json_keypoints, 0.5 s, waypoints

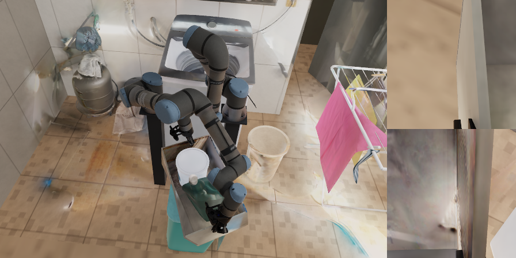R -158 -3 699, 10 -21 -97, 88 47 -1, 9. L -702 -178 701, -15 25 -96, 89 46 -2, 9. Camera -1357 -90 2103, 69 4 -73, 10 -99 4
{"right": {"points": [-170.2, 21.7, 816.2, -171.5, -10.2, 699.6, -145.5, 3.6, 699.2]}, "left": {"points": [-683.6, -207.5, 815.9, -688.6, -170.8, 700.8, -714.7, -184.3, 701.3]}}

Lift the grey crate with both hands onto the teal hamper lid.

{"right": {"points": [-169.4, 21.2, 809.3, -166.3, -8.4, 692.6, -148.6, 0.9, 692.4]}, "left": {"points": [-683.5, -207.9, 808.8, -692.7, -173.3, 693.8, -710.4, -182.4, 694.2]}}
